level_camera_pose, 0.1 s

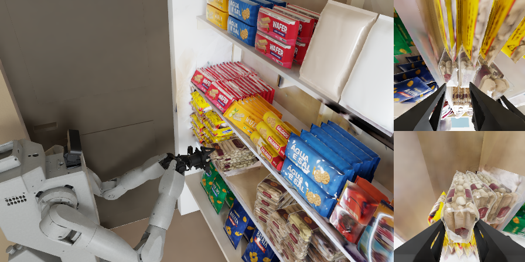R 87 1051 1322, 87 1 49, -1 100 0, 49. L 51 1134 1374, 100 0 3, 0 -100 0, 46. Camera 1185, 0 56 83, 100 0 0
R522763581587501549499600500049 L513784593600500503500400500046

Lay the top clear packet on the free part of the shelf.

R523758577588500548500600501042 L513784593600500503500400500048
